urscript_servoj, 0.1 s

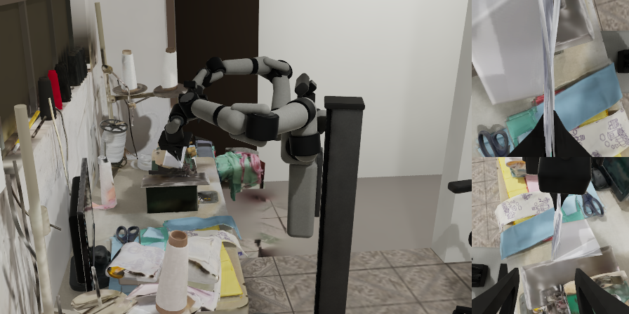R joints 16 131 73 -121 104 26 -63, 433 -31 337, -3 74 -67, 100 4 0, 48. L joints -84 65 -61 -117 35 37 -71, 444 108 244, -1 -41 -91, -100 2 -1, 2. Torso joints 528. Base. Camera 15 1675 834, 14 -93 -34, -99 -15 0
servoj([0.2794, 2.2893, 1.2719, -2.1084, 1.8224, 0.4579, -1.0939]) # right
rq_move(118) # right
servoj([-1.4672, 1.1385, -1.0639, -2.0372, 0.6033, 0.6485, -1.2394]) # left
rq_move(248) # left
set_torso([0.528])
set_base([0.000, 0.000, 0.0000])

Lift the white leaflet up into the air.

rq_move(113) # right
servoj([-1.4722, 1.1620, -1.0615, -2.0905, 0.7108, 0.7074, -1.1579]) # left
rq_move(255) # left
set_base([0.000, 0.000, -0.0003])
